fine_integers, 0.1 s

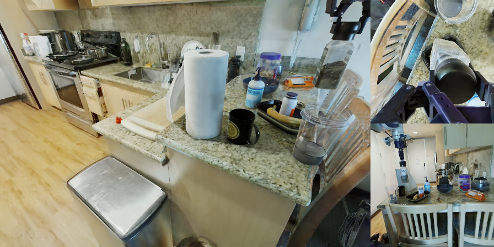R 430 -55 340, 1 1 -100, 74 67 1, 53. Camera 266 594 381, 69 -51 -52, -60 -80 -2
43014,-5492,34027,12705,28709,180,5286

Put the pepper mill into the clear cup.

40850,-2327,34726,13529,28452,52,1232
